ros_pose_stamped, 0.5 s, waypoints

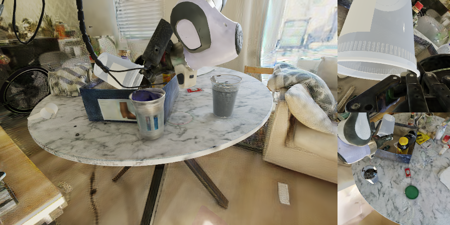R 530 -187 138, -3 96 -29, 82 19 54, 7. Camera 101 -656 286, 68 57 -46, 61 -79 -6
pose: {position: {x: 0.5302, y: -0.1872, z: 0.1379}, orientation: {x: -0.363, y: -0.718, z: -0.522, w: 0.283}}
gripper: {position: 0.0068}

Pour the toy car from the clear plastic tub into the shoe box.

pose: {position: {x: 0.5619, y: -0.2172, z: 0.1869}, orientation: {x: -0.313, y: -0.806, z: -0.471, w: 0.177}}
gripper: {position: 0.0000}
